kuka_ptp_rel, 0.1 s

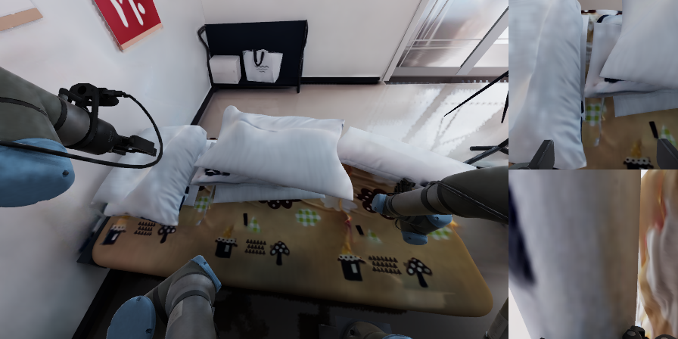R joints -108 -135 -111 -114 -97 -90, 660 -634 162, 98 -22 -1, -1 -1 -100, 17. L joints -45 -54 -110 -85 72 40, 373 375 570, 49 1 -87, 3 -100 0, 88. Camera 68 -3 907, 62 11 -78, 12 -99 -5

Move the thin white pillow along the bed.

R: PTP_REL {A1 -0.49, A2 -0.38, A3 1.39, A4 -1.23, A5 -1.68, A6 -0.10}
R: GRIP(0.0)
